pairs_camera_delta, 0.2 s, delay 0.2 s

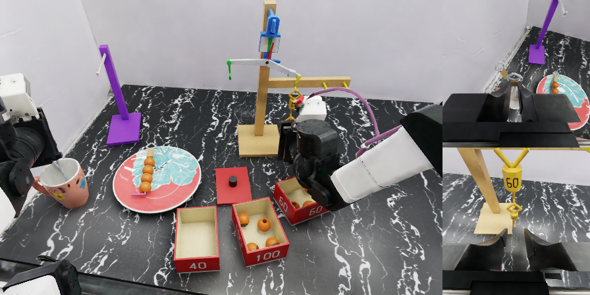R 181 -18 718, 2 -52 85, 100 -2 -3, 42. L -354 -12 573, -28 -39 88, 95 -22 21, 15. Camera 552, -2 -73 -68

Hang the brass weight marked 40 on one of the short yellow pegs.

R: position x=-2 y=-28 z=+14 rotation rx=+2.2 ry=-0.7 rz=+0.0 grip=-1 | L: grip=-15
